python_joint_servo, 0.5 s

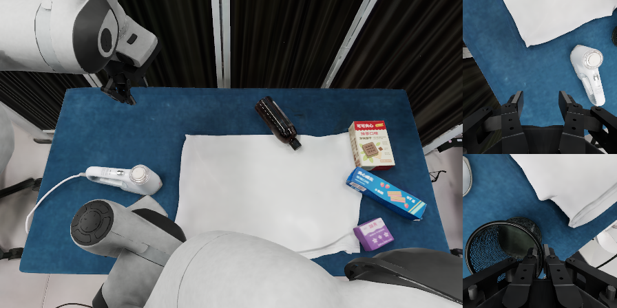R joints 34 17 27 -133 -12 147 65, 240 215 85, -2 1 -100, -64 -77 0, 5. L joints -4 3 4 -115 0 118 66, 566 243 284, 0 0 -100, -93 36 0, 46. Camera 191 -2 857, 37 2 -93, 6 -100 0
right.servo_j([0.591, 0.288, 0.479, -2.319, -0.202, 2.568, 1.141])
right.gripper.move(0.005)
left.servo_j([-0.070, 0.060, 0.062, -1.999, -0.004, 2.054, 1.146])
left.gripper.move(0.046)

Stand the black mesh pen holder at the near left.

right.servo_j([0.610, 0.317, 0.454, -2.286, -0.245, 2.561, 1.184])
right.gripper.move(0.000)
